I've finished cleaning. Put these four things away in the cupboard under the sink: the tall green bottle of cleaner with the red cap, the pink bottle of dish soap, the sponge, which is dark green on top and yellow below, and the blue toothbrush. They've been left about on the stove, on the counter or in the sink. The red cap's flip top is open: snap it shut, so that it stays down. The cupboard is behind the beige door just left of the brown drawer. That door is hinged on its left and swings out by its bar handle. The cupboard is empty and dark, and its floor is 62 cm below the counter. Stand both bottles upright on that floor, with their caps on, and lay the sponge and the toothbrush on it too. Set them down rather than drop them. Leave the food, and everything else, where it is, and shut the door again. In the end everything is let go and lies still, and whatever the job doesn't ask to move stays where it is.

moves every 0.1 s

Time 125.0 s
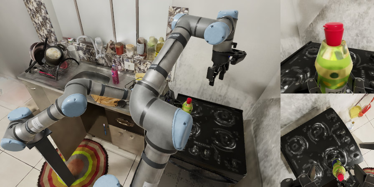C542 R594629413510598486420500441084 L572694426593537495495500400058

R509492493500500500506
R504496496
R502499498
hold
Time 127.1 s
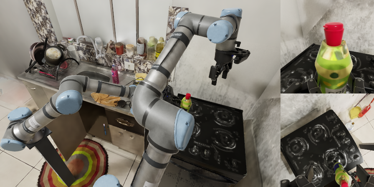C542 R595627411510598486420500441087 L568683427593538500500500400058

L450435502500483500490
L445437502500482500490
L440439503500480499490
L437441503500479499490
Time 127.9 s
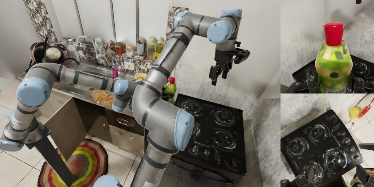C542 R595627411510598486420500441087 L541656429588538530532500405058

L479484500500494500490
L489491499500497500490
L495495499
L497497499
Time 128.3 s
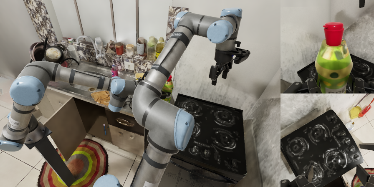C542 R595627411510598486420500441087 L537653429586538533536500407058

L499498499
hold
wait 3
L500514502499499500490
L497551508497495503490
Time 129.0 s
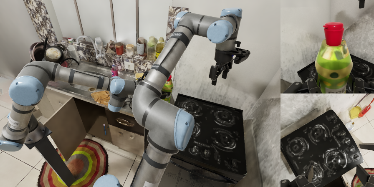C542 R595627411510598486420500441087 L537653429586538533536500407058

L488606517494489506490
L488602516495489506490
L472652523492484510490
L475620517494487508490
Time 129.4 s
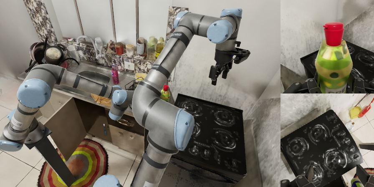C542 R595627411510598486420500441087 L534678433581544539544498410058

L450669523492481511490
L457633518494484508490
L465602514496488506490
L435640518496482509490
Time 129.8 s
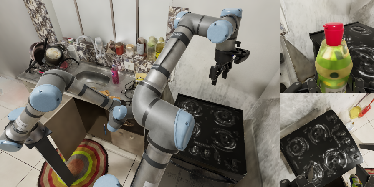C542 R595627411510598486420500441087 L525710437572551546556497417058

L446610514497486507490
L401661520496478511490
L416628516497482508490
L433597512498486506490
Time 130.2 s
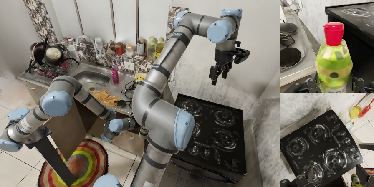C542 R595627411510598486420500441087 L507743441561558555568499426058

L395620514499481508490
L415592511499485507490
L430573508500488506490
L388594511501482508490
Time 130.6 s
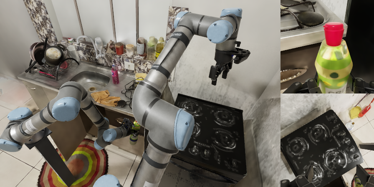C542 R595627411510598486420500441087 L487765444550561561576502435058

L409572508501485506490
L359592511503479508490
L385570509503483507490
L412550507502487505490
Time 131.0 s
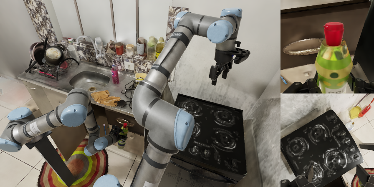C542 R595627411510598486420500441087 L461785446537563568585507447058

L384551507504484506490
L358547508506482507490
L376539507505484506490
L366530507507484506490
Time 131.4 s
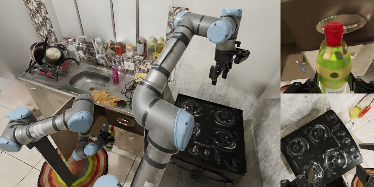C542 R595627411510598486420500441087 L432796448525562575590513459058

L379518506507485506490
L400510504506488505490
L429505503505492504490
L456502502503495502490
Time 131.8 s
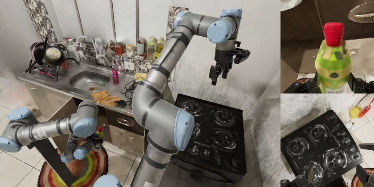C542 R595627411510598486420500441087 L408799449514559580593518470058

L476501501502497501490
L487501501
L493501500
L496501500
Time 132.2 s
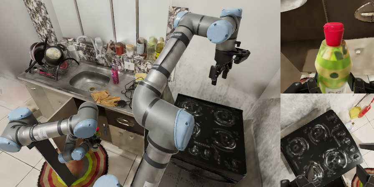C542 R595627411510598486420500441087 L404799449513558580594519472058

L497500500
hold
hold
hold
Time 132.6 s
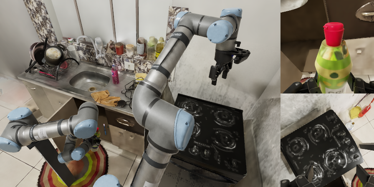C542 R595627411510598486420500441087 L403799449512558581594520472058

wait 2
L503505505
L506519521499497499490
L508540544499493498490
L507563573499489496490
L499583600501485495490
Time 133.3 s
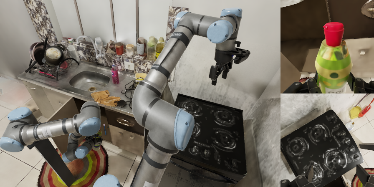C542 R595627411510598486420500441087 L405808458509558581595518476058

L496570585501488496490
L481579600503486495490
L463584608504484495490
L466567587504487496490
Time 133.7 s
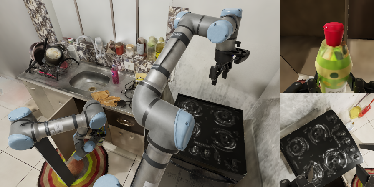C542 R595627411510598486420500441087 L402827482502557582598515488058

L449572593506486497490
L435571590507485497490
L445555570506488498490
L436553565507488499490
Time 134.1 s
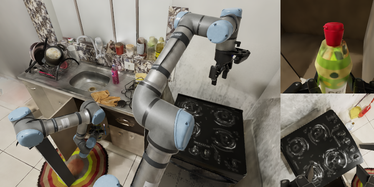C542 R595627411510598486420500441087 L389843503493553585599512500058

L438545553507489500490
L446537541506491500490
L461525528505494500490
L475515517503496500490
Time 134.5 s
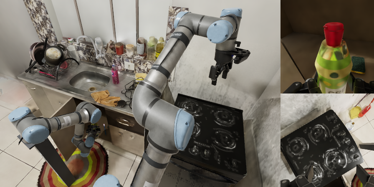C542 R595627411510598486420500441087 L376852513487548586599512508058

L487508509
L493504505
L497502502
L499501501
